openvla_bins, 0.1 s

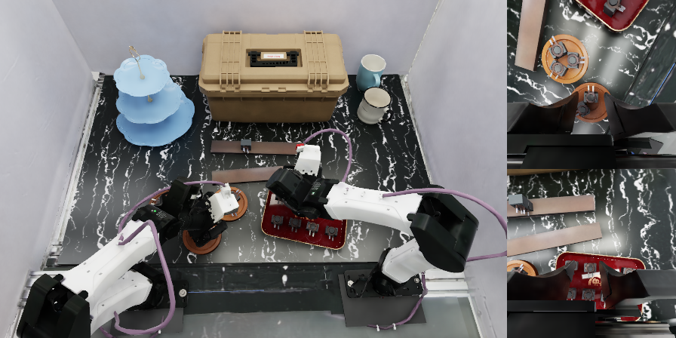R 130 48 971, 10 -37 92, 99 9 -8, 51. L -112 155 934, 57 14 81, 40 81 -42, 54. Camera 946, 0 -49 -87

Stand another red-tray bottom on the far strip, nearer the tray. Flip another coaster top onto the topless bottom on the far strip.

130 132 129 128 127 128 145 128 128 128 128 128 128 154
